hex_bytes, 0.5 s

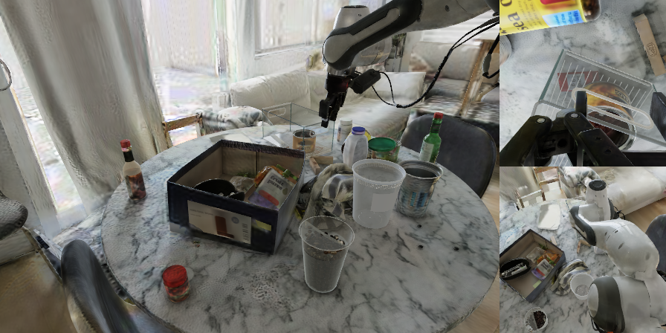R 249 354 991, -7 98 17, -63 9 -77, 55. Camera 491, -2 46 89, 100 3 0

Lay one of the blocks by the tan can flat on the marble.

88787BA4C7687F25F961B
